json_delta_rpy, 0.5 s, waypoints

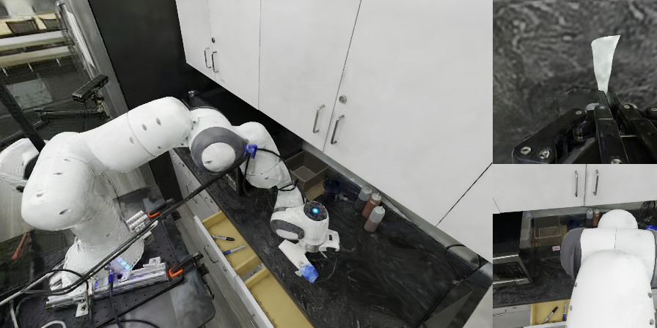R 575 -268 107, 9 -4 -100, -5 100 -5, 7. Camera 144 -528 1036, 38 64 -67, 85 -52 -1

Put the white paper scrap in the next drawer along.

{"arm": {"position": {"x": -6.6, "y": 2.5, "z": 2.3}, "rotation": {"roll": 0.4, "pitch": 0.5, "yaw": -0.1}, "grip": 0.00}}
